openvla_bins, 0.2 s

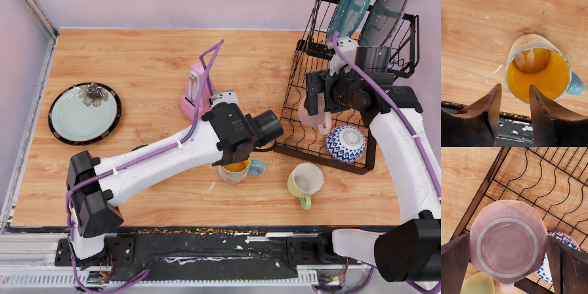R 261 -122 735, -18 -32 93, 97 -24 11, 78. L 11 16 710, -12 -9 99, 98 -19 11, 31. Camera 819, 2 -37 -93

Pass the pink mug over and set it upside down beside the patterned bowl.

128 128 128 128 128 128 111 128 127 128 128 128 127 90
